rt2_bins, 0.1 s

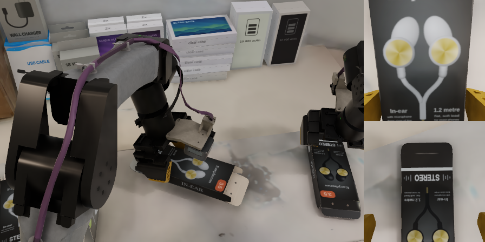R 302 -341 86, 36 -18 -92, -38 -92 4, 92. L 347 -18 67, -21 -22 -95, -78 62 3, 73. Camera -77 76 620, 68 -18 -71, -25 -97 0

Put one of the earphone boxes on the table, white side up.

0 128 128 128 128 128 128 1 127 128 126 128 128 128 57
